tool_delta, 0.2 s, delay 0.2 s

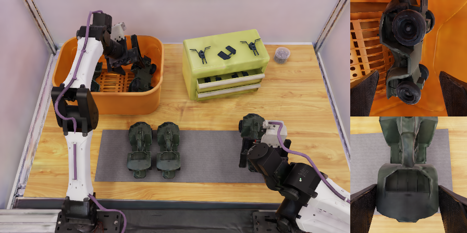R 245 849 371, 1 57 82, 100 5 -5, 78. L -167 835 710, 42 83 37, 89 -45 -2, 84. Camera 969, -1 86 51, 100 1 0

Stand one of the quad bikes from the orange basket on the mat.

R491511504492499497484 L500500500500500500501
